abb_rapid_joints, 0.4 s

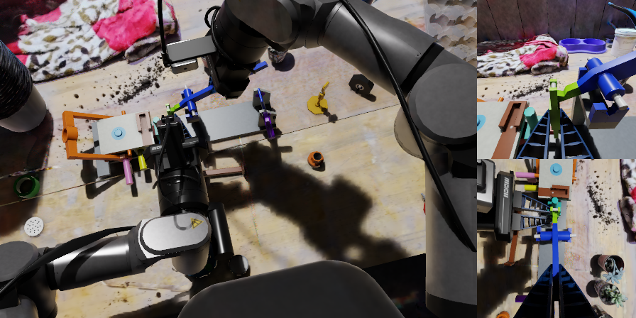R joints -106 -41 89 -54 57 -72 29, 505 -36 174, 3 33 -94, 99 9 6, 8. L joints -56 34 -81 -109 -24 88 -10, 495 58 85, 96 1 -26, 1 -100 0, 12. Camera 144 -7 841, 30 -6 -95, -21 -98 0
T_ROB_R: MoveAbsJ [-106.0,-40.7,89.1,-54.1,57.3,-72.4,29.1], vmax, fine, tool0;
T_ROB_R: g_MoveTo 8.0;
T_ROB_L: MoveAbsJ [-56.0,33.8,-80.9,-108.8,-24.0,87.9,-9.7], vmax, fine, tool0;
T_ROB_L: g_MoveTo 11.7;

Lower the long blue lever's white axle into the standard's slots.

T_ROB_R: MoveAbsJ [-106.6,-43.2,91.1,-59.6,56.4,-68.8,34.3], vmax, fine, tool0;
T_ROB_R: g_MoveTo 0.0;
T_ROB_L: g_MoveTo 0.0;
